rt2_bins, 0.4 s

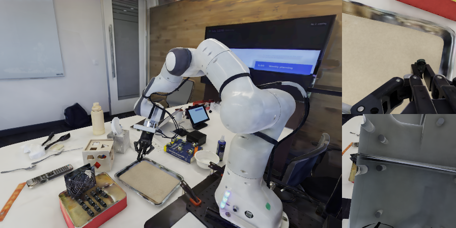R 549 19 84, -28 60 -75, 89 45 2, 14. Camera -131 487 664, 65 -68 -35, -70 -71 6

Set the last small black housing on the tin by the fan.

0 108 167 139 94 107 173 255
